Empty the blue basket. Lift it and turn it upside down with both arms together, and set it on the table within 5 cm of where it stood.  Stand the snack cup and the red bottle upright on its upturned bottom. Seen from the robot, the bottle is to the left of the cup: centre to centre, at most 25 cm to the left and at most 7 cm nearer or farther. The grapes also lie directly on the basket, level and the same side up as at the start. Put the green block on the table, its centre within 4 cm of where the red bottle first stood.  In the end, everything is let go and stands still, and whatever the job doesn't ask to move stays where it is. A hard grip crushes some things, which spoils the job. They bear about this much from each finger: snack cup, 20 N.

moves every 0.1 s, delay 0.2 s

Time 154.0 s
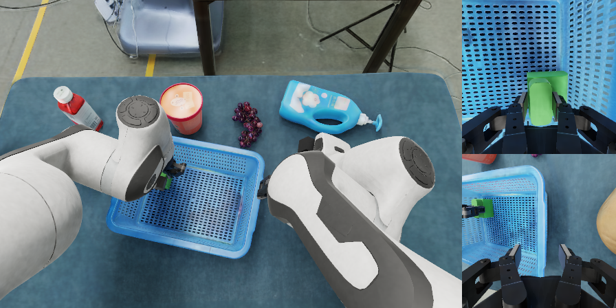C567 R521670293454588510586547482049e553547192 L453698319488599502404488524024e441561229

L499492504501499502476
L500481502500499501476
L502459500
L503438496
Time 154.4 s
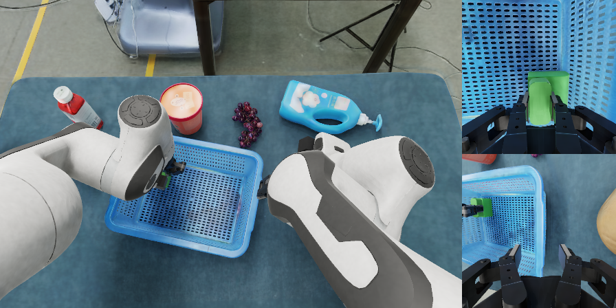C567 R521670294454588509586547482049e553547192 L453698320487599504404486523024e441561228

L504420492
L504409488
L493410484
L483416481498499499490
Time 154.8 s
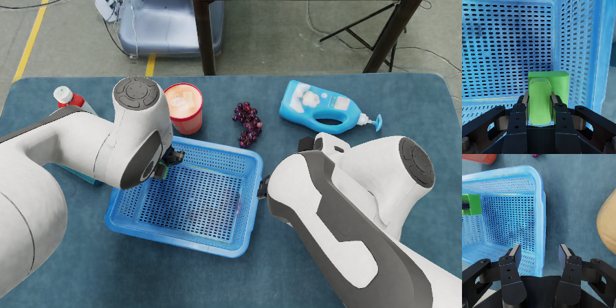C567 R521670294454588509586547482049e553547192 L454681322485599505404485523023e439557221

L455442478498497498490
L432465476497495498490
L414486475497494497490
L407497472496494497490
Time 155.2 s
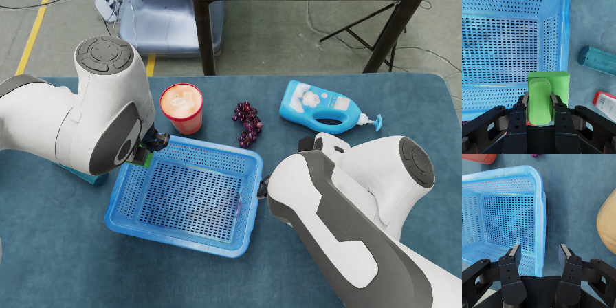C567 R521670294454588509586547482049e553547192 L445659320484599505403483518023e435551210

L409500472497494497490
L414499473499495497490
L418497476500495496490
L419496477501495497490
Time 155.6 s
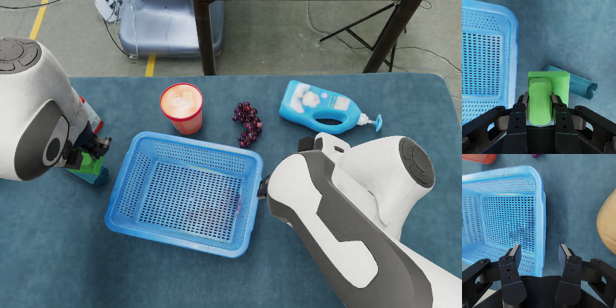C567 R521670294454588509586547482049e553547192 L414660314483599501402483509023e429549205

L419496478501495497490
L418496480501495497490
L427511482501496497490
L436525486501497497490
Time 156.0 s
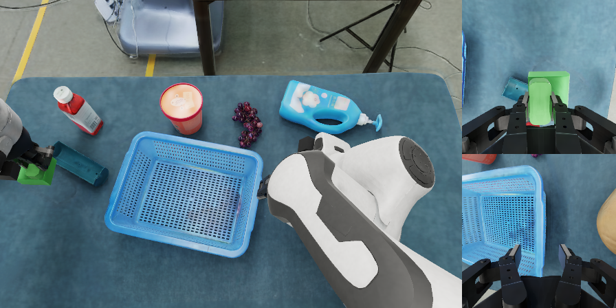C567 R521670294454588509586547482049e553547192 L386660308483599499401483500023e425549204

L462550492500499497490
L484569497500501497490
L500580500499502497490
L506582501499503497490
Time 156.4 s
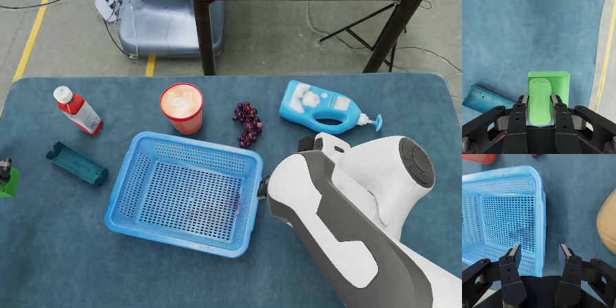C567 R521670294454588509586547482049e553547192 L369672304484599500401484495023e421552211

L505566501500503497490
L503550501500502497490
L501527501501502498490
L501510501501502498490
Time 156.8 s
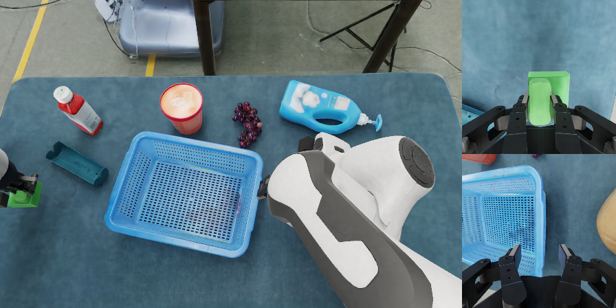C567 R521670294454588509586547482049e553547192 L370691304484599498401484496023e420556221

L501499502501502497490
L502496501501502497490
L502496501501502497490
L502496500501502497490
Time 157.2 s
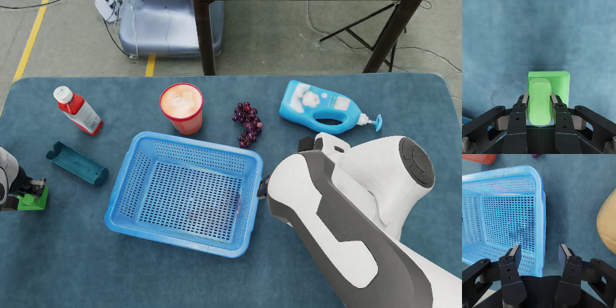C567 R521670294454588509586547482049e553547192 L370694304484599498401484496023e419558224

L502496499
L502496499
L502497499
L502497498
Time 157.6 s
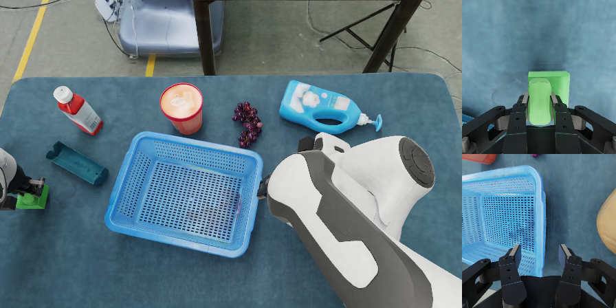C567 R521670294454588509586547482049e553547192 L370694304486599499401486497023e419558224

L502499498
L502500497
L502501496
L501501496
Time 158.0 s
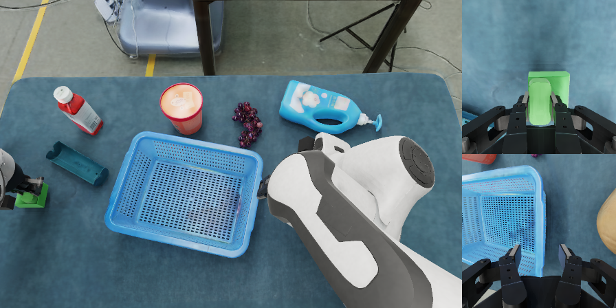C567 R521670294454588509586547482049e553547192 L370693305486599500401486498023e419558224

L501500497
hold
hold
hold
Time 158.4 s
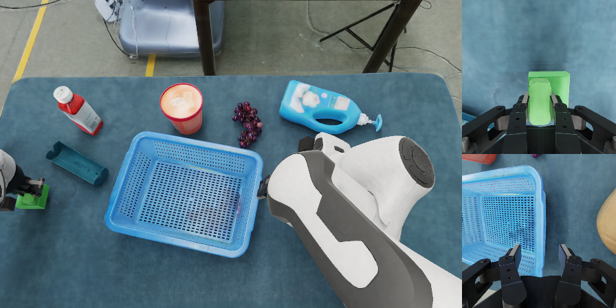C567 R521670294454588509586547482049e553547192 L370694304486599500401486498023e419558223

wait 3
L499506503
L498512506
L498517506
L498522506
L497523507
L496521508e490512516
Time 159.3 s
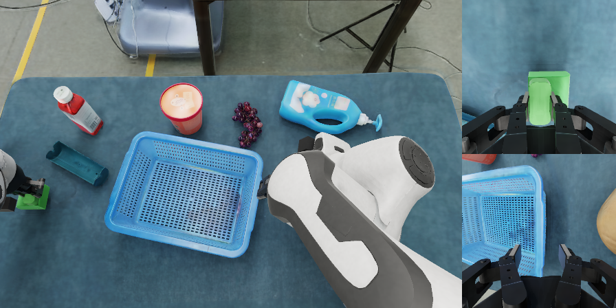C567 R521670294454588509586547482049e553547192 L371696303487599499401487497023e418558224

L495517509e489510513
L494513510
L492510510501500502532
L493509511501500503532
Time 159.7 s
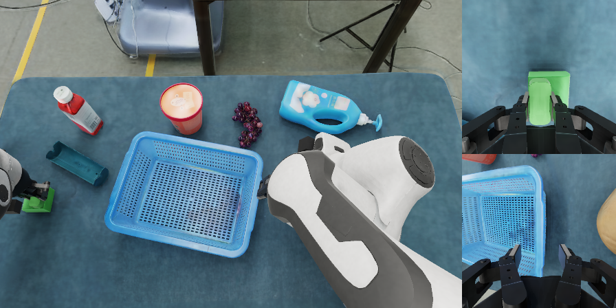C567 R521670294454588509586547482049e553547192 L371699303489599499401489498023e417559225

L494509511501500503532
L495509510501500503522
L497500508501499503513e493502502
L499491507e495498494
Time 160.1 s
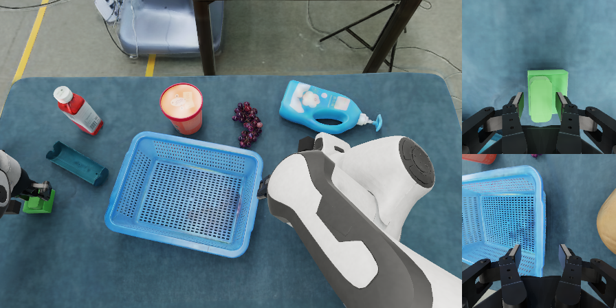C567 R521670294454588509586547482049e553547192 L371698303488599499401488498053e416559225

L509474504501500499495
L519458500500500496495
L541452501498503488500
L560451503498506481500
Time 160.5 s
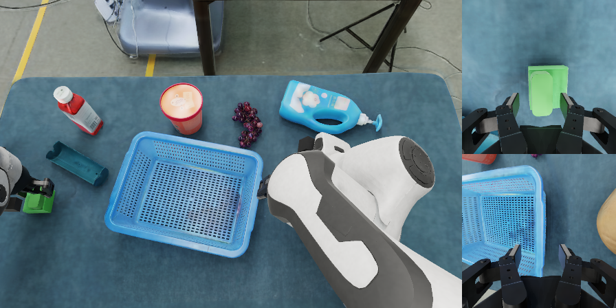C567 R521670294454588509586547482049e553547192 L373695305488599499401488499050e416558222

L573457507497509476500
L578463508497511473500
L577468510497511472500
L575470511497511472500
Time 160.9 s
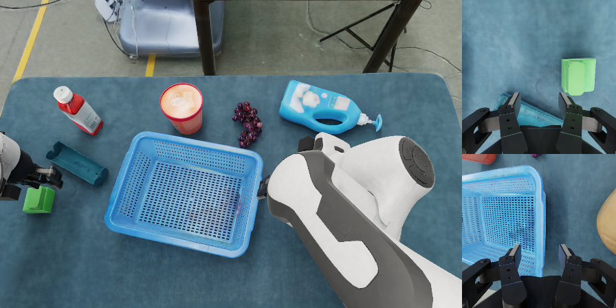C567 R521670294454588509586547482049e553547192 L393681307509600498401509505050e418554215

L569472511497510472500e457508497
L568472513497510472500e452512502
L560476516498509474500e453514505
L551479518499507477500e455516507
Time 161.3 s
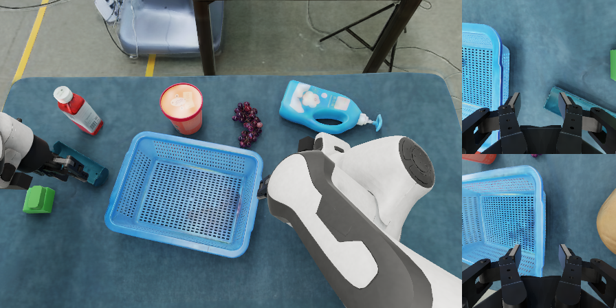C567 R521670294454588509587547482049e553547192 L411675308528596493405529512050e414554212

L532486516500504483500
L516493512500502488500
L506497508500500492500
L503498506500500494500
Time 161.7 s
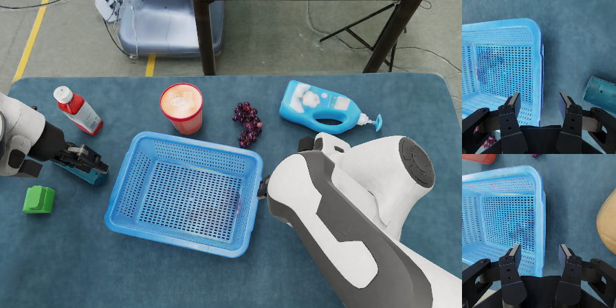C567 R521670294454588509587547482049e553547192 L423670312542590490411543518050e407556212

L502498505500500496500
L503497504500501497500
L502497504501501497500
L502498503
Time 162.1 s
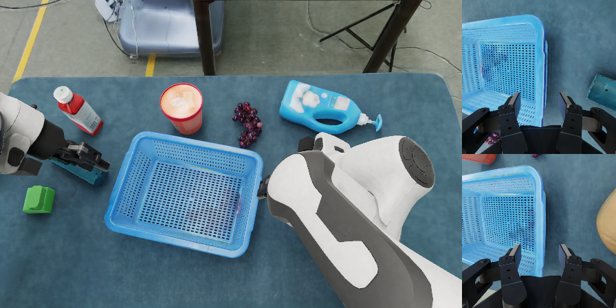C567 R521670294454588509587547482049e553547192 L423670313544589490413545517050e404557213

L500500501
hold
hold
hold
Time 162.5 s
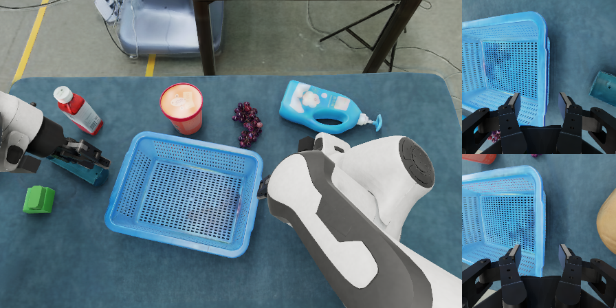C567 R521670294454588509587547482049e553547192 L423669313546588491414547518050e403557213

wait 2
R496507500 L503508499
R491515501 L505516498
R483529503 L511531496
R475542505 L516545496e473519514
R473547506 L518548497e469522515
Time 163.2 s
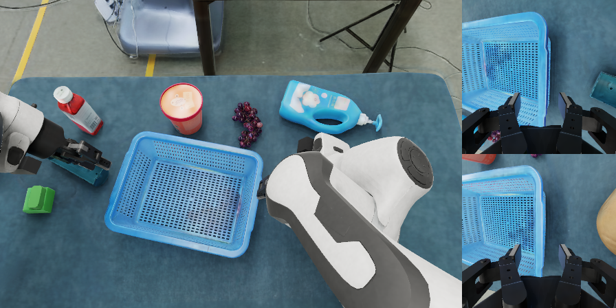C567 R520671294455589510587546482049e552547194 L424671313548587490414549518050e401559214

R475547507 L519546498
R481540509 L516537500
R484533512 L512531501499496502500
R487522513501500503472 L509521501499496503472e477517506
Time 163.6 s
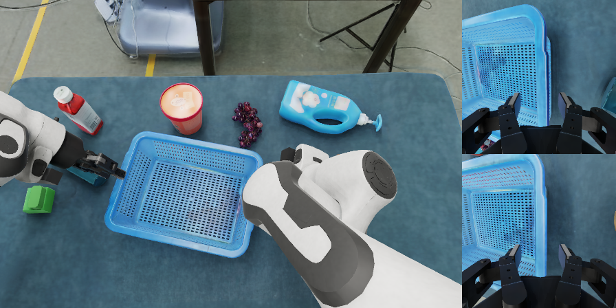C567 R514683292456589509587545481049e550549202 L430683311548587489416549521050e395563217

R488514512501500503472 L508514501499497504472e479515503
R487508511502500502475 L510508502500496503475
R486505511502500502484 L510505502500496502485
R487502509501500502493 L507503501500495502495
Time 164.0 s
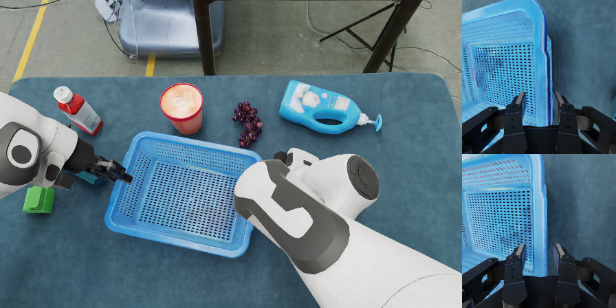C567 R512687294456589509587545480024e549550208 L432687311547587489415549522024e390567219

R487500507 L508501499499496502500e486508497
R487494507500499506500 L508495499497496500500e482511497
R487488507499500509500 L509490498494496497500
R487479507497500516500 L509483497489496491500
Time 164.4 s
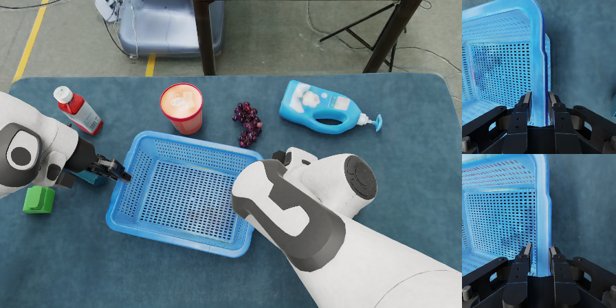C567 R511688294456589509587545481021e549550208 L432686311546588489415548521021e387568218

R487469507495500523500 L509476498485497487500
R489459508495501529500 L512469500481496481500e467535508
R490453510496502533500 L514464502479495478500e464542511
R490450510497503535500 L515462504477493475500
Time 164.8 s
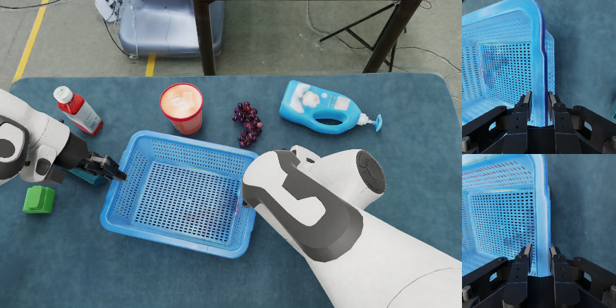C567 R510683294445583504580555476021e551550208 L431680310554582481419557516021e382572217

R490449510497504536500 L515461505476492474500
R490449510497505536500 L514463506475490474500
R491450511497506536500 L513464505475490474500
R493452512497507535500 L510466505475489475500
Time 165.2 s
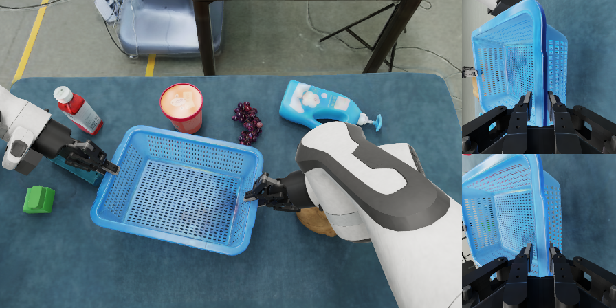C567 R511672294422563502559574467021e555550207 L432668310574561471436577499021e374581218

R497455514497508535500 L507467504474488476500
R499459515496509534500 L504470502474487477500
R499462517496509534500 L503472500473486478500
R501467518493508531479 L503478498472486482479
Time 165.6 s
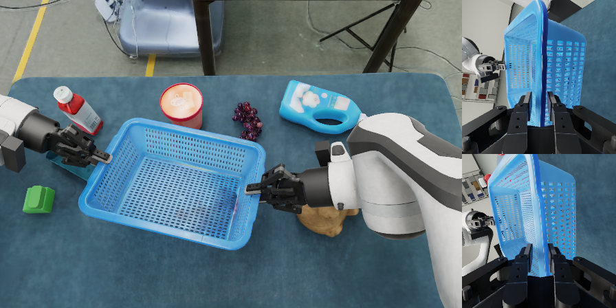C567 R510659294407537505531584456021e558550208 L432656311590533471460589478021e368590218

R502471519490508529479 L502482496471487485479
R505477521485506524482 L502489493469489491483
R507478524481505521484 L502495491467490496490
R510480527476503517484 L502502488464492501493
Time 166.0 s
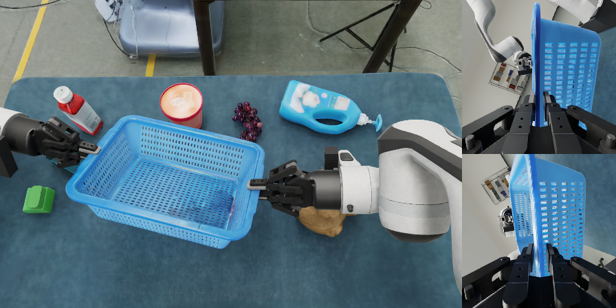C567 R510654294402516507509582444016e560552213 L430647312598509480483587455007e363595215

R512482529472502514484 L501507486461493505493
R513485529468500512490 L502510484458494508493
R514489528465499511490 L503510482456495509493
R514492527462498509490 L504509480455496510493
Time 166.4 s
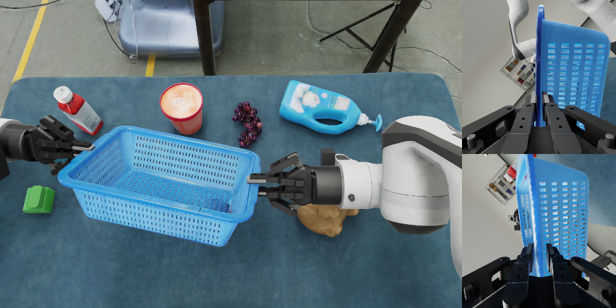C567 R510650296400508503503563423017e562554218 L429645311599499487491569428007e362594212

R514495527461497508490 L505508479454496510493e524456493
R513498527461497507490 L506508478454495509493e526455492
R512499527460496506490 L506507478455495508493
R511501526460496504490 L507506477455495507493
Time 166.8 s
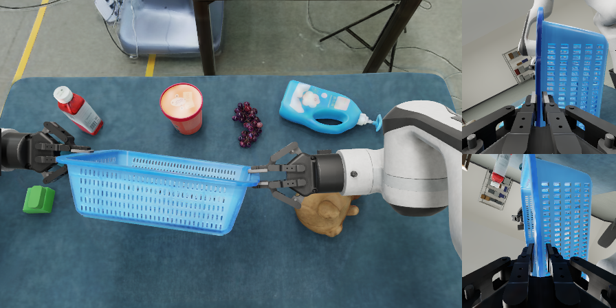C567 R511648299400504496505529405015e563557223 L428646309600497493495534406007e364588210

R510502525460495503490 L507505477454495506493
R510502525460495502490 L507505478454495505493
R509503525460495501490 L508504478454495504493
R508504524460495500488 L509504479455495502493
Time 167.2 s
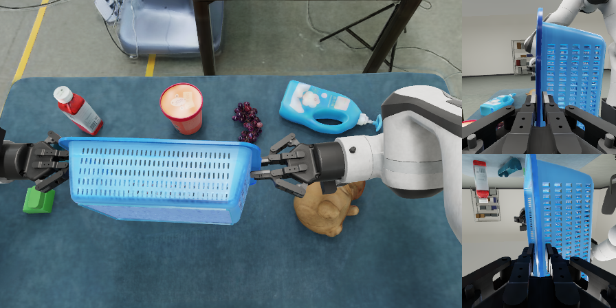C567 R511647303401501489511489401012e564560228 L428646306600496500500494400007e369581207

R507505522459494500490 L509504479455495502493
R506505520459493499491 L509504480455495501493e534464495
R505505519459493498491 L509504481455495500493e535465495
R504505518460493497491 L509503482455495499493
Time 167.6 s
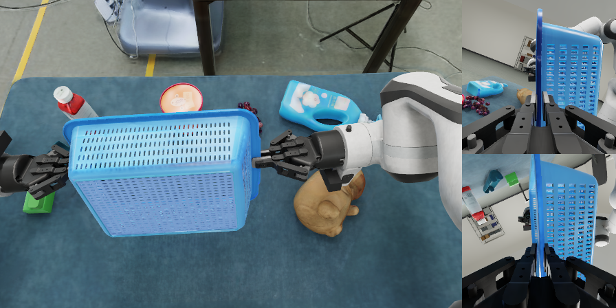C567 R512646308401499485514450414009e565564233 L429646302599493508504454411007e373574205

R502505517460492497491 L508502483455496499493
R501505516460493495491 L507501484455496499493
R501505515460494494492 L506500484455496499493
R501507515462494490492 L506502483456495500493
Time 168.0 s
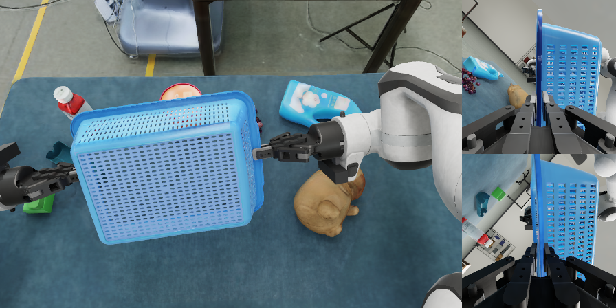C567 R512646311402497481514420442008e566567237 L429646300598493517505422437007e379568204

R501509514464495487492 L506505482456493502493
R501515515469494483492 L507511480459492507493e563460492
R501521517473494479492 L506518479462491511493
R500530519481493477493 L506527479468490516493
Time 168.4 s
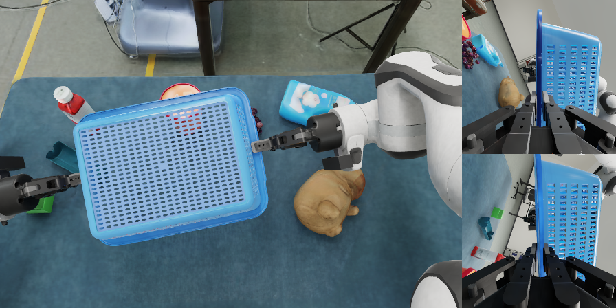C567 R512646314403502477504403475007e565569239 L430647298597496525503404472007e387562202

R499537520486492476493 L506534479472489519493
R498547520493491477493 L505543479477489522493
R498553520498490478493 L505550479481489524493
R497559519502490480493 L504557481484489525493
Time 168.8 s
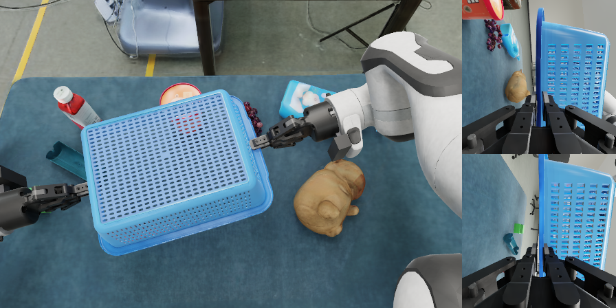C567 R512654318407521470481402489007e562571242 L431654293594513533514401499007e400554201

R497563518504490481494 L505560483486489525493
R496564517505490482494 L505563484487490525493
R496564517506490483493 L505564484488491524494
R495561516506490485493 L505561485490492520493
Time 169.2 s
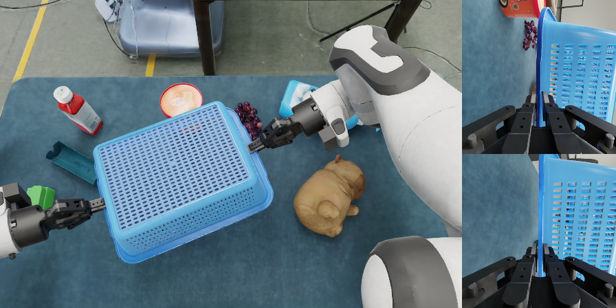C567 R511671322416541464463409484007e558577247 L432670289585535539532406514007e409551202

R494559515506490487493 L506558485491493517493
R494552514505491491493 L506552488493495513493
R495547512504492495493 L506548490494496509493e473514519
R497540510503495497492 L506541494496498506493e470516520
